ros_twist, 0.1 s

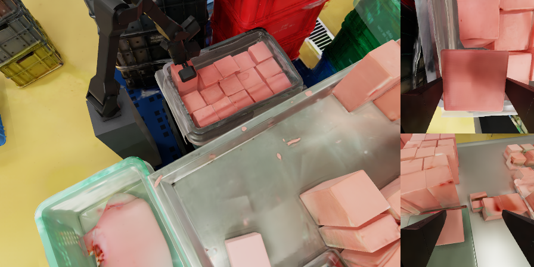R 357 -443 270, 76 0 -64, -1 -100 -2, 86. L 307 570 -145, 12 -2 -99, 5 -100 2, 81. Camera 162 -15 759, 11 31 -94, 93 -36 -1

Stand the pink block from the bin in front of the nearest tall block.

right_twist: {linear: {x: 0.000, y: 0.000, z: 0.000}, angular: {x: 0.00, y: 0.00, z: 0.00}}
right_gripper: {position: 0.086}
left_twist: {linear: {x: -0.008, y: -0.001, z: 0.067}, angular: {x: 0.00, y: 0.00, z: 0.00}}
left_gripper: {position: 0.040}
